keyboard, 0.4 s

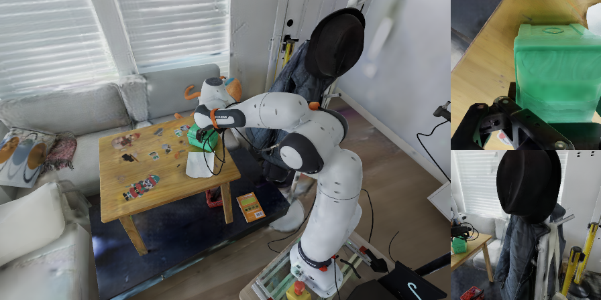R -104 810 825, -18 98 10, -45 1 -89, 77. Camera 1400, 0 74 67, 100 0 0

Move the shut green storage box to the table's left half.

> r44 x40
